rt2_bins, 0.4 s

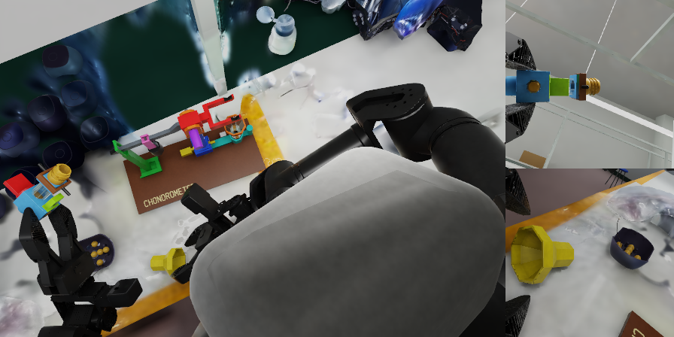R 150 226 36, -12 80 -59, 61 -40 -68, 92. L 318 368 288, 85 -12 51, 45 -35 -82, 36. Camera 145 34 873, 19 -7 -98, -34 -94 0

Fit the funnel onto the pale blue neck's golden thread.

0 128 129 127 128 128 128 1 128 128 128 128 128 128 255
